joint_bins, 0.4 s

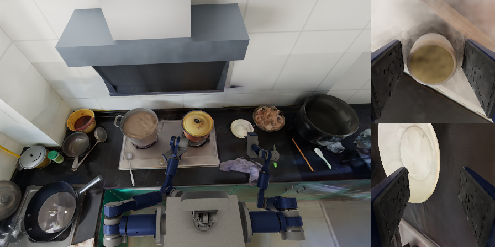R joints -81 84 104 -117 12 85 81, 558 -367 84, 68 -1 -73, -73 0 -68, 40. L joints -117 -136 98 -75 38 111 -52, 438 136 34, -1 1 -100, 58 -81 -1, 48. Camera -86 47 1338, 54 1 -84, -2 -100 -3

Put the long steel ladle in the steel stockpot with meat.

128 128 128 128 128 128 128 118 124 125 130 123 129 138 129 143
